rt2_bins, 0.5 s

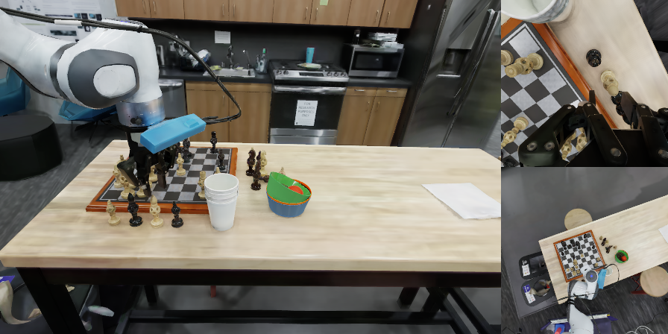R 411 -141 104, 2 -1 -100, -92 38 -2, 40. Camera -68 -456 467, 85 16 -49, 21 -98 3

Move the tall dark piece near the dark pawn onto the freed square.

0 177 126 136 133 126 119 139
